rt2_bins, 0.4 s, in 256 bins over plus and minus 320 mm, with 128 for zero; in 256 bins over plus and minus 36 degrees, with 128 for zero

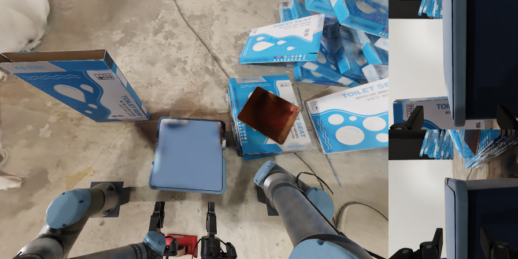R -15 -77 293, 99 -8 -14, -14 1 -99, 50. L 0 143 292, 99 -7 -14, -14 1 -99, 88. Camera 95 -2 968, 33 -1 -94, -1 -100 0

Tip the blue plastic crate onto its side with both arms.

0 132 128 128 128 125 128 108 133 128 128 129 124 128 74
